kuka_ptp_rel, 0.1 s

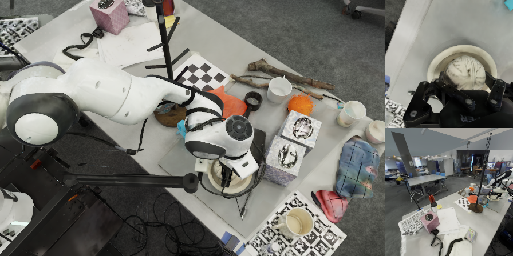R joints -16 57 -29 -84 35 132 4, 556 -446 43, 1 1 -100, 88 47 2, 87. Camera 227 -564 1018, 35 29 -89, 62 -78 -1

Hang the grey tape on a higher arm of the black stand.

PTP_REL {A1 1.32, A2 -3.04, A3 -1.03, A4 -2.67, A5 -0.70, A6 -0.53, A7 0.04}
GRIP(87.0)
